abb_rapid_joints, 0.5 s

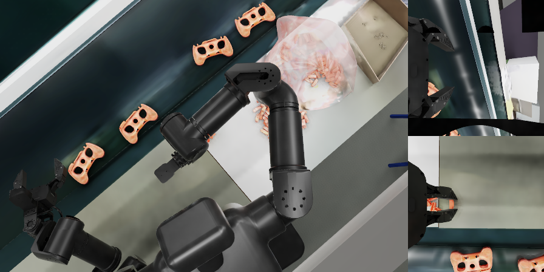R joints -81 -33 95 -131 -90 82 -13, 247 -69 23, -1 5 -100, 99 14 0, 30. L joints 1 10 23 -132 -28 66 -61, 480 359 111, 78 -17 -60, -23 -97 -3, 108. Camera 211 -120 1350, 4 -2 -100, -54 -84 0
T_ROB_R: MoveAbsJ [-80.6,-33.4,95.1,-130.5,-89.5,81.9,-13.3], vmax, fine, tool0;
T_ROB_R: g_MoveTo 30.3;
T_ROB_L: MoveAbsJ [0.9,10.4,22.6,-132.2,-27.8,66.5,-60.6], vmax, fine, tool0;
T_ROB_L: g_MoveTo 107.8;

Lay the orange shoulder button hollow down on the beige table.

T_ROB_R: MoveAbsJ [-82.9,-63.7,109.2,-143.0,-48.2,46.5,19.5], vmax, fine, tool0;
T_ROB_R: g_MoveTo 23.6;
